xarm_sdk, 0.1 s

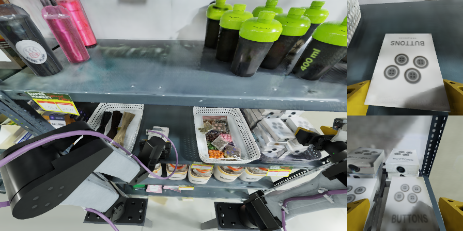R 282 -522 156, 98 5 -19, 6 -100 5, 88. L 274 117 19, 84 -5 -54, -6 -100 0, 87. Camera -57 27 584, 67 2 -74, 4 -100 0
right.set_servo_cartesian([282.2, -522.4, 156.4, 165.8, -78.8, 17.2])
right.set_gripper_position(804)
left.set_servo_cartesian([274.2, 116.8, 18.6, 180.0, -57.4, -3.4])
left.set_gripper_position(793)

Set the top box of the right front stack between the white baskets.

right.set_servo_cartesian([283.2, -529.4, 161.5, 157.9, -78.3, 23.3])
right.set_gripper_position(802)
left.set_servo_cartesian([274.9, 126.1, 11.5, 181.5, -55.9, -1.0])
left.set_gripper_position(850)
